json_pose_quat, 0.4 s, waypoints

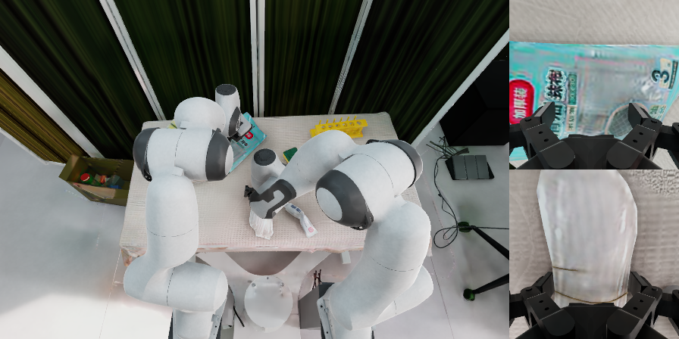R 378 43 11, 0 1 -100, 0 -100 -1, 85. L 626 182 43, 0 0 -100, -78 63 0, 85. Camera -98 43 1098, 49 3 -87, 5 -100 -1
{"right": {"position": [0.378, 0.043, 0.011], "rotation": [0.003, -1.000, 0.000, -0.001], "gripper": 0.085}, "left": {"position": [0.626, 0.182, 0.043], "rotation": [0.001, -0.432, 0.902, 0.001], "gripper": 0.085}}

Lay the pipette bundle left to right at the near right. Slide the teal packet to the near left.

{"right": {"position": [0.379, 0.043, 0.012], "rotation": [0.000, -1.000, 0.000, 0.000], "gripper": 0.035}, "left": {"position": [0.627, 0.182, 0.021]}}
